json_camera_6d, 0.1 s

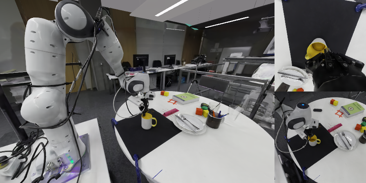R 50 190 747, 3 93 36, -60 -27 75, 4. Camera 538, -3 -93 -37
{"arm": {"position": [0.050, 0.190, 0.747], "rotation": [-0.798, 0.239, -0.553, -0.602, -0.274, 0.750], "gripper": 0.004}}

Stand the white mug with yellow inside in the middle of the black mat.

{"arm": {"position": [0.049, 0.190, 0.748], "rotation": [-0.797, 0.240, -0.554, -0.603, -0.272, 0.750], "gripper": 0.004}}
